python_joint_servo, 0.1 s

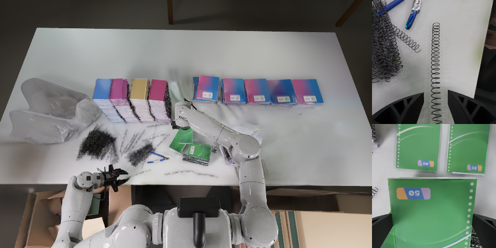R joints -9 -84 0 -63 162 32 -85, 486 30 143, 12 -6 -99, 1 -100 7, 78. L joints 143 -30 -120 -97 -19 -7 -65, 233 366 39, 23 -60 -76, -94 -35 0, 34. Camera 58 47 1235, 39 -1 -92, 0 -100 2
right.servo_j([-0.164, -1.465, 0.007, -1.106, 2.822, 0.564, -1.487])
right.gripper.move(0.078)
left.servo_j([2.502, -0.529, -2.102, -1.696, -0.325, -0.127, -1.130])
left.gripper.move(0.034)

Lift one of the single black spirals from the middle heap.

right.servo_j([-0.084, -1.362, -0.088, -1.249, 2.655, 0.861, -1.298])
right.gripper.move(0.064)
left.servo_j([2.440, -0.514, -1.993, -1.660, -0.318, -0.138, -1.082])
